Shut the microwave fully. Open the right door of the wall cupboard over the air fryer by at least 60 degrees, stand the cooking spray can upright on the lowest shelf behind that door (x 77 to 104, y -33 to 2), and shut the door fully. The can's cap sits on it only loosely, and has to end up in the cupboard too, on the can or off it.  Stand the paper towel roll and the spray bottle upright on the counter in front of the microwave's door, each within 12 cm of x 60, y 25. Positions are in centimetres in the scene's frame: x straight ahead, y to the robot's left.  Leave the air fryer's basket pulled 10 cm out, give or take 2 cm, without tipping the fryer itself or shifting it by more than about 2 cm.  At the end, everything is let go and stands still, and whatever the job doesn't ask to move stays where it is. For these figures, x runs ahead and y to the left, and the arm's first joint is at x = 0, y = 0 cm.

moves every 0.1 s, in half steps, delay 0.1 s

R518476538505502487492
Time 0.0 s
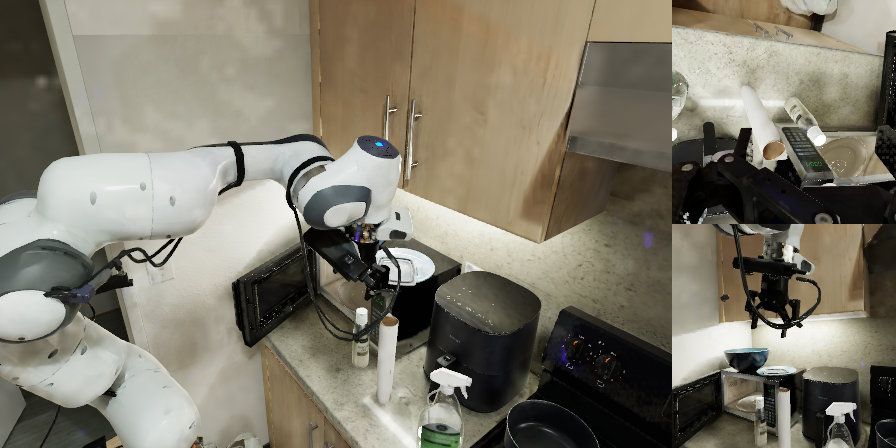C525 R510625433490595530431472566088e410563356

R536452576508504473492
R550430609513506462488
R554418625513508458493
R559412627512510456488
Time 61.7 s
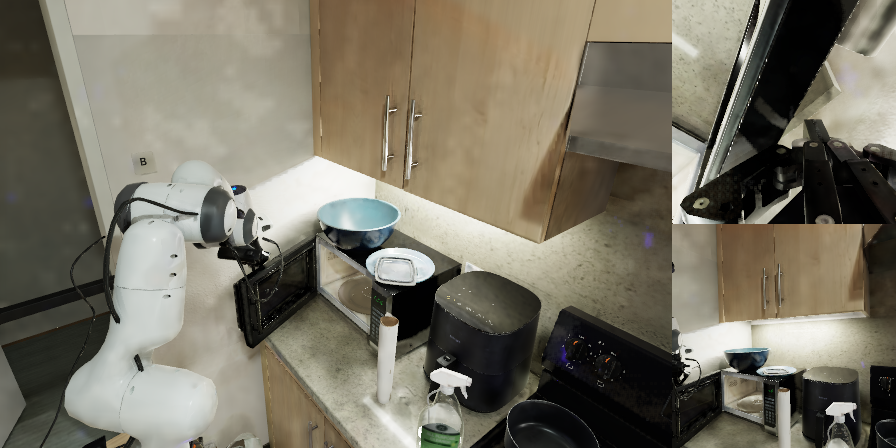C525 R435688551504595530402498520001e428577425

R552490427507502495499
R562490420507504495499
R557490424505502496499
R562490425505504496499e515466442
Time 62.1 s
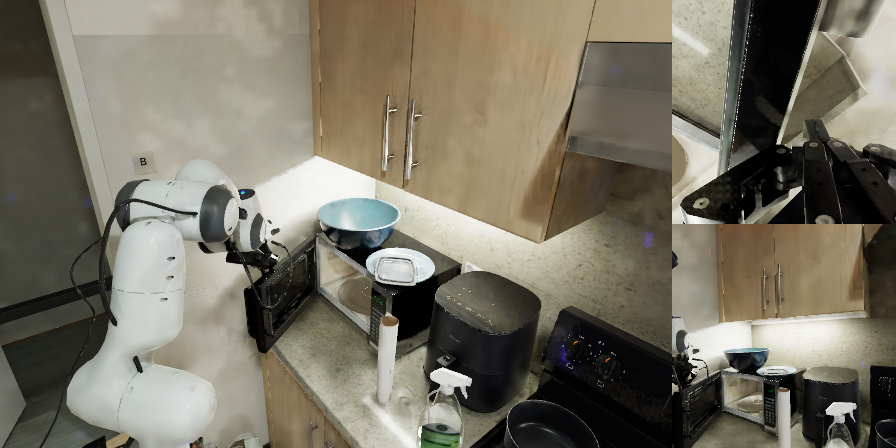C525 R445688546506595532403499522001e430575422

R563490426506504498499e516468444
R554490432506502498499
R557492435507502495499
R559492439507502495499
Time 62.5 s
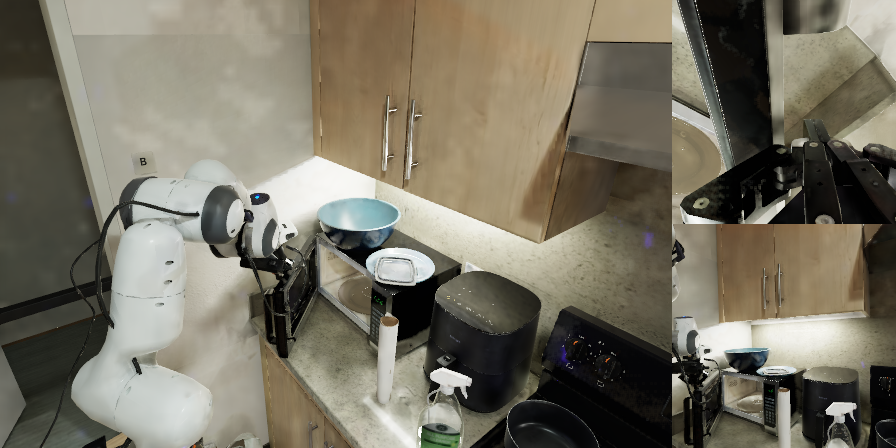C525 R458688540508594533404499526001e434573418

R551492444506502498499
R557492448506504498499
R561492453506504498499
R554492458505504496499
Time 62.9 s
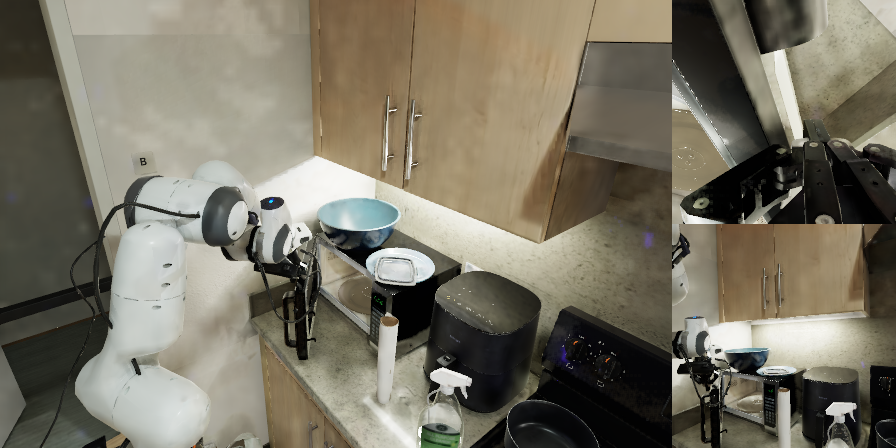C525 R470688536510593535405499530001e436573416

R559494465505504496499
R564494471505504496499e521494478
R560494477507502497499e523496482
R567494489507502497499
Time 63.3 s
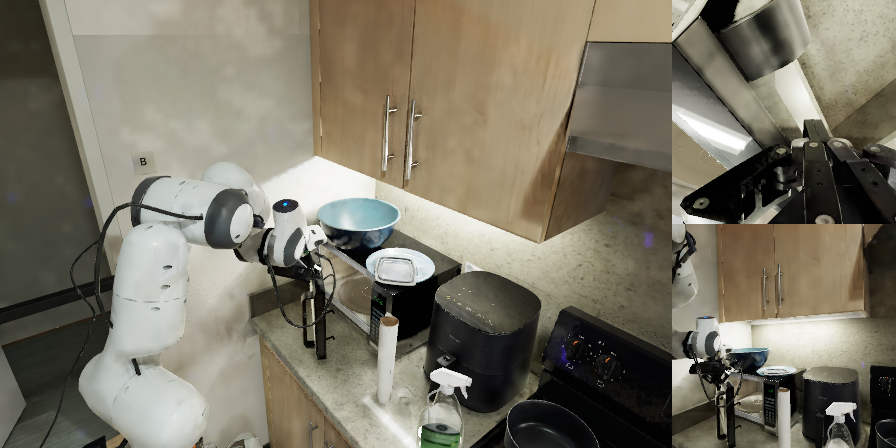C525 R482688533512593536406499534001e440573415

R572494501508502494499
R562492509507502495499
R565492521509502496499
R570492527509504496499
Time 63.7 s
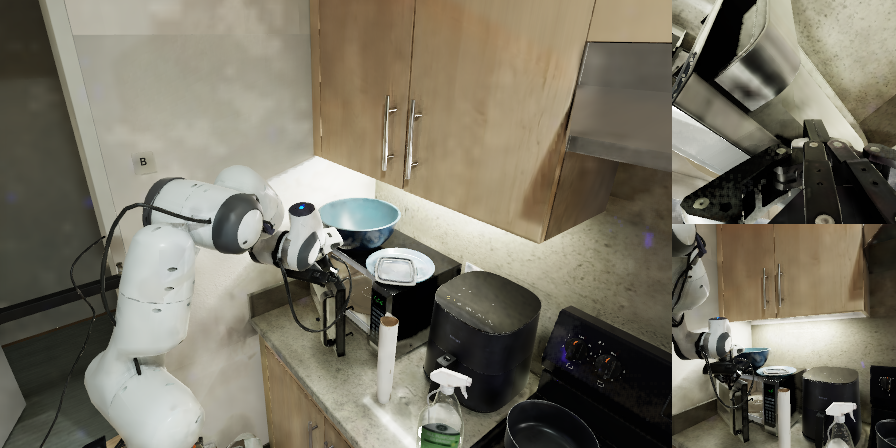C525 R494688531514592537407499537001e445575415

R566492529507504497499
R563492532509504496499
R555492533508504494499e531524513
R544492534507504495499
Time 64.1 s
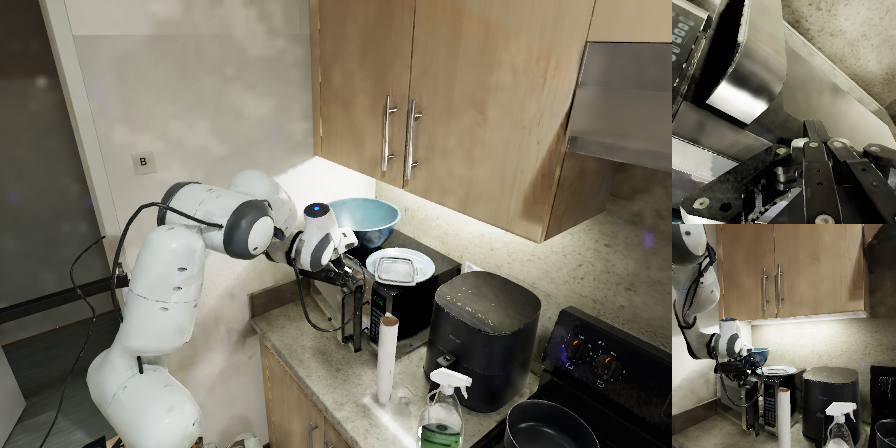C525 R506688534516591539409499541001e449578417

R526490526507502495499
R517490525505500496499
R511488526
R505488522
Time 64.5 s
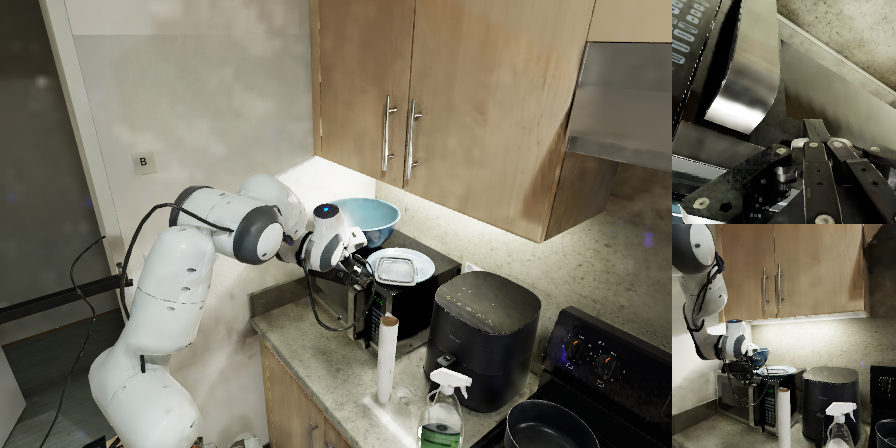C525 R512688536518590540409499542001e452581418

R502488521
R501490517
R500490515
R499490513
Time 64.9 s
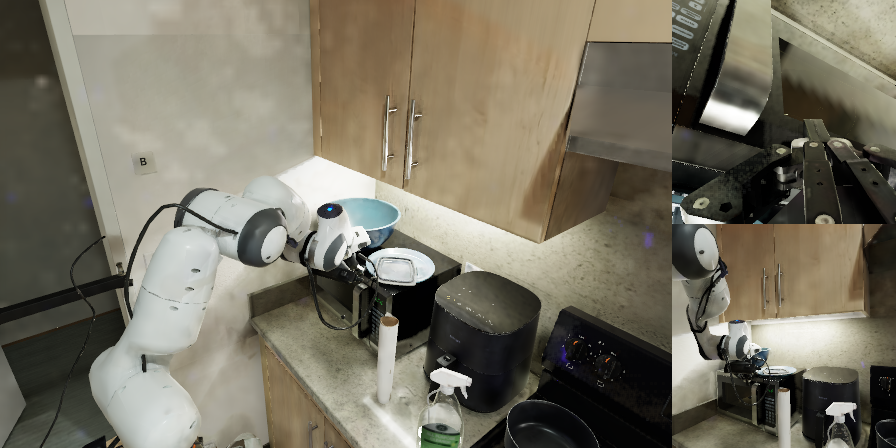C525 R514688538518589541410499543001e454582419

R499490513
R501488513
R504488514
R504488516
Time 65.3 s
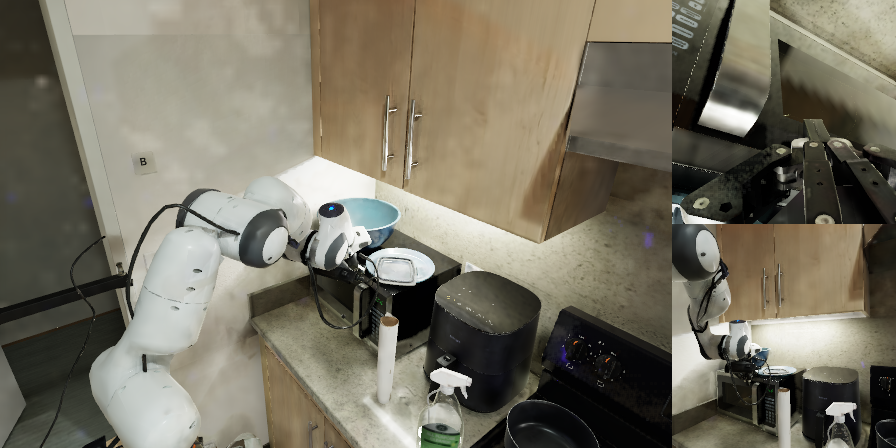C525 R514688538517590540410498543001e454582420

R507488517
R510488518502496495499
R510488518502496495499
R510488518504496494499
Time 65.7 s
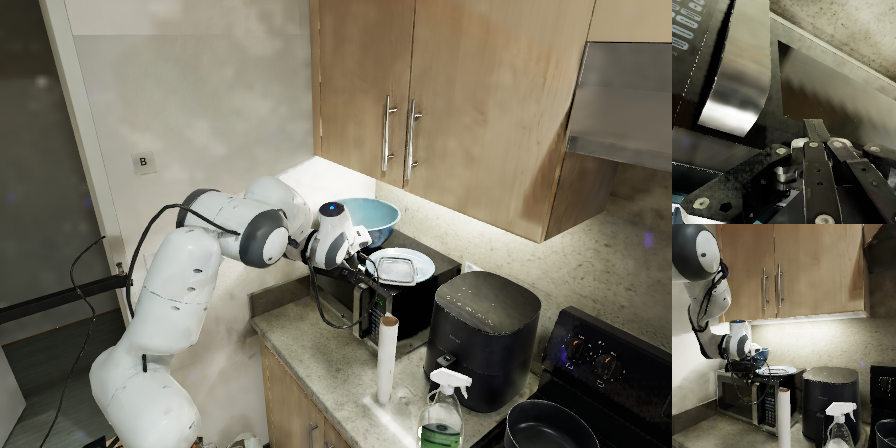C525 R514688538517590539410498543001e454582420

R510488518504496494499
R510488518504496494499
R510486518504496494499
R510486518504496494499
R509486516504496494499
R509486516504496494499
R509486516504496494499
R509486516504496494499
R509486516504496494499
R509486516504496494499
R509486516504496494499
R485464500504496494499
R461442484504496494499
R447398472504496494499
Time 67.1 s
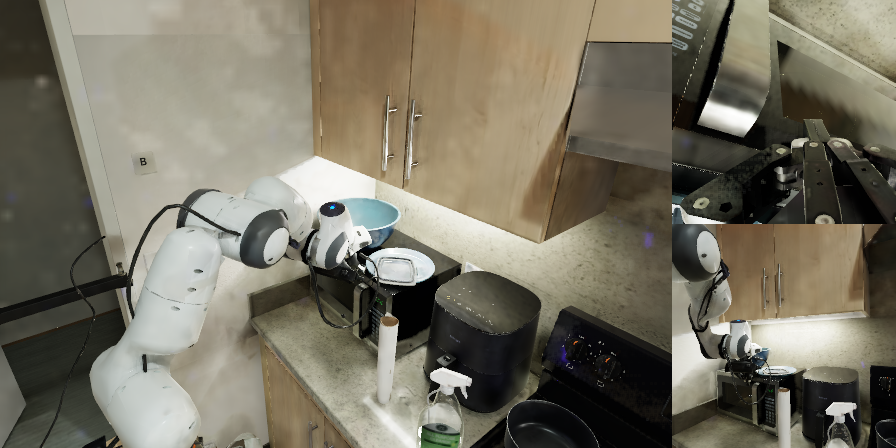C525 R514686539517590540410498543001e453580418

R436360460502496495499
R439382456500498496514
R460396419489498500513
R482416388482498503510
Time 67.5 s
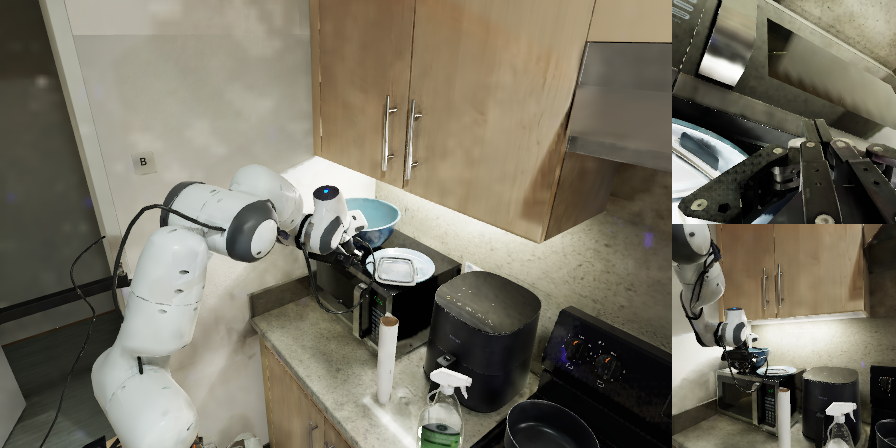C525 R510671537517589541409498542013e449575412

R505444377477498507520
R517464378477498507518
R518482386479496507515
R506492415484496504506e488480460
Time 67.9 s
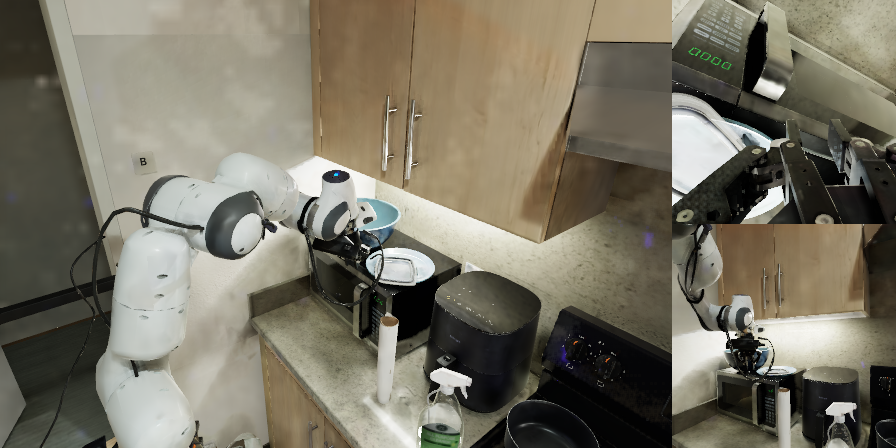C525 R517665520512594530410498543033e446571405

R506494420483496505518e492484464
R511492417480496504518
R521490409477496503515
R516484428483496501506
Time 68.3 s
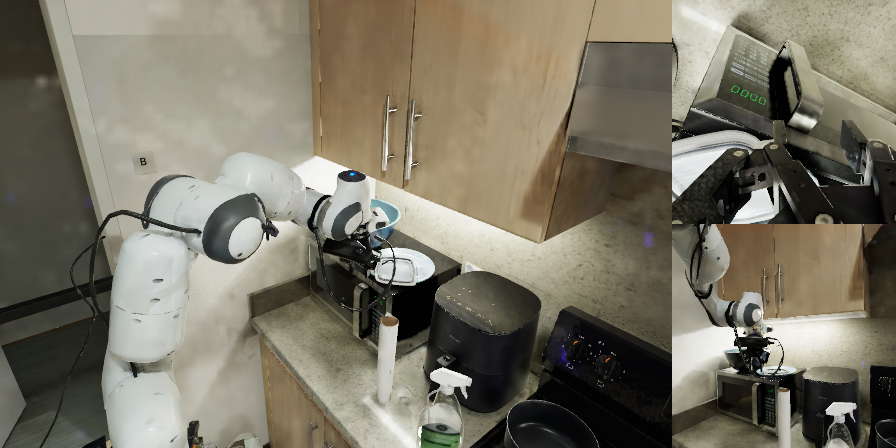C525 R521666510507597524410496543051e448570402

R519484427483496501519
R522484424479496502519
R529484414477496503515
R527484428480496500506
